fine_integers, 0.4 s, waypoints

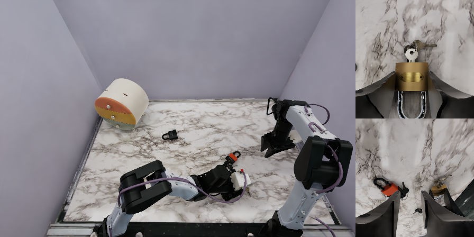R 307 -335 116, -17 -6 -98, -97 -15 18, 34. L 181 -191 29, 18 -88 -45, -98 -17 -5, 48. Camera -106 35 824, 66 3 -75, 1 -100 -3
30683,-33516,11637,22680,-19307,-1386,3354,18103,-19131,2916,16885,-14588,10932,4796

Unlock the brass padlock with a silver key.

30906,-34735,11288,22384,-19306,-714,3336,18417,-18524,2202,17182,-14597,10852,338
